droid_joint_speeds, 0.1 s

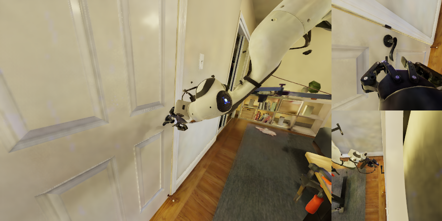R joints -2 36 12 -105 -124 150 33, 756 81 160, 80 -24 -54, -57 -4 -82, 51. Camera 413 529 421, 62 -71 -32, -75 -66 1

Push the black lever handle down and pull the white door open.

[-0.01, 0.36, -0.05, 0.48, 0.07, 0.10, -0.18, 0.42]
